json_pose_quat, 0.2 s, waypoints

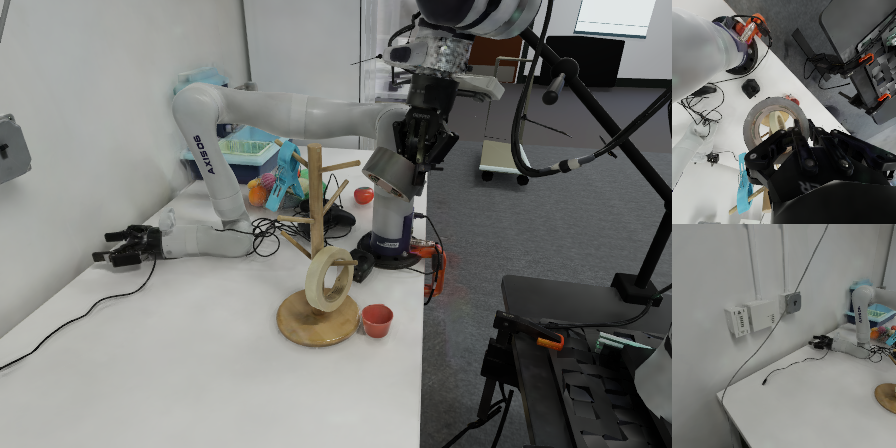R 388 -234 283, 11 22 -97, -70 71 8, 17. Camera 375 457 561, 18 -86 -48, -98 -21 0
{"arm": {"position": [0.388, -0.234, 0.283], "rotation": [0.094, -0.371, 0.920, 0.081], "gripper": 0.017}}

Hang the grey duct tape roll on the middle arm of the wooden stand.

{"arm": {"position": [0.424, -0.265, 0.284], "rotation": [0.101, -0.408, 0.904, 0.075], "gripper": 0.000}}
